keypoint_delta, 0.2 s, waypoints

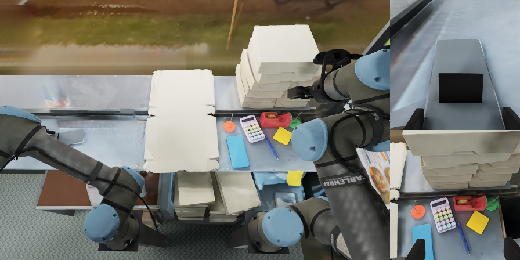R 352 564 451, 2 86 51, 100 0 -4, 88. L -768 994 521, 80 57 16, 20 0 -98, 86. Camera 1004, -2 87 50, 100 2 0

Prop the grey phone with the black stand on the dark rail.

L500496500498501512502501488
